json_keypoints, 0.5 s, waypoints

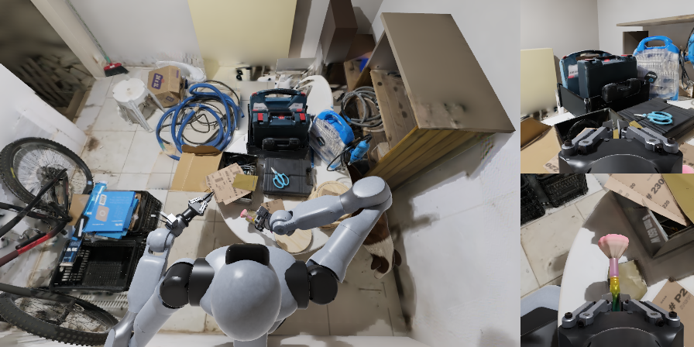R 271 -15 89, 21 35 -91, 86 -52 0, 10. L 368 196 247, 77 -60 -22, -62 -79 0, 8. Camera 26 -18 1247, 41 -1 -91, 1 -100 2
{"right": {"points": [245.7, -56.8, 198.7, 258.5, -7.5, 89.0, 284.1, -23.0, 89.1]}, "left": {"points": [275.8, 268.2, 274.3, 359.2, 185.1, 247.3, 376.3, 206.9, 247.3]}}

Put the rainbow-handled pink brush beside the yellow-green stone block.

{"right": {"points": [227.0, -42.1, 157.0, 237.7, 6.4, 47.3, 256.0, -1.7, 47.4]}, "left": {"points": [276.4, 267.5, 273.9, 359.4, 184.0, 246.9, 376.9, 206.1, 247.0]}}
